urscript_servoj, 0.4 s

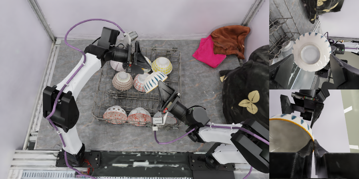R joints 44 76 14 82 -11 -99, 255 -55 288, 52 79 33, -36 -15 92, 4. L joints -22 105 95 -34 58 -33, 338 5 279, 3 -93 -37, -28 -36 89, 73. Camera -143 26 978, 48 2 -88, 2 -100 -2
servoj([0.7728, 1.3335, 0.2510, 1.4238, -0.1961, -1.7332]) # right
rq_move(244) # right
servoj([-0.3877, 1.8340, 1.6609, -0.6019, 1.0087, -0.5822]) # left
rq_move(37) # left

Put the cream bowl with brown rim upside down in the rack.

rq_move(255) # right
servoj([-0.4076, 1.8774, 1.7017, -0.6595, 1.0325, -0.5909]) # left
rq_move(34) # left
